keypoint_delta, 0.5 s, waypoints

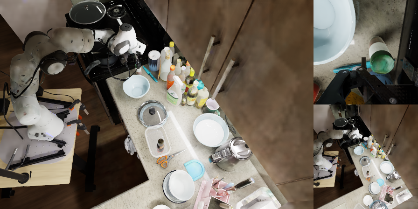R -123 1123 912, 9 99 4, -43 0 90, 64. Camera 1185, 1 88 47, 100 -2 0

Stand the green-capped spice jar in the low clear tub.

R507520503497499501504500494
